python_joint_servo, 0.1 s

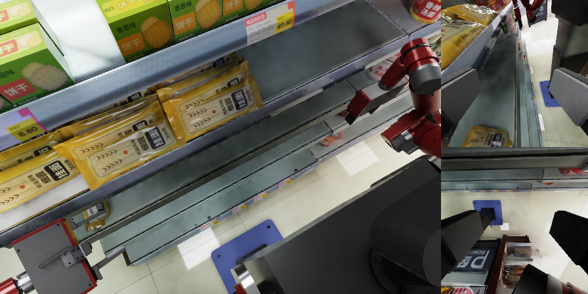R joints 140 -70 63 115 63 -141 -119, 290 -433 427, -2 1 -100, -1 -100 -1, 78. L joints -45 -19 45 -118 41 -69 -83, 278 372 582, 19 -89 -42, -93 -3 -36, 78. Camera 103 194 1173, 37 -20 -91, -48 -88 0
right.servo_j([2.446, -1.215, 1.098, 2.004, 1.101, -2.467, -2.083])
right.gripper.move(0.078)
left.servo_j([-0.788, -0.335, 0.786, -2.061, 0.720, -1.199, -1.446])
left.gripper.move(0.078)

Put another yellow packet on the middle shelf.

left.servo_j([-0.837, -0.216, 0.825, -2.076, 0.682, -1.147, -1.427])
